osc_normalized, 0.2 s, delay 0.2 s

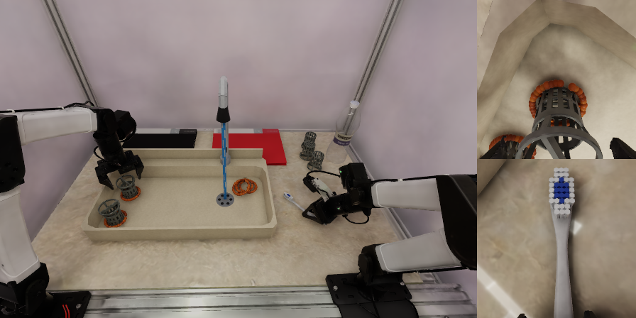R 230 -312 18, 38 51 -77, 59 -77 -22, 33. L 343 285 76, 0 0 -100, 50 -87 0, 78. Camera -199 -35 638, 75 -7 -66, -7 -100 2

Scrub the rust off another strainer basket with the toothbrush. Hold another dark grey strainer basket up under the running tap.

[0.000, 0.000, 0.000, -0.001, 0.001, 0.007, 1.00, 0.000, 0.000, 0.000, 0.000, 0.000, 0.000, 0.49]
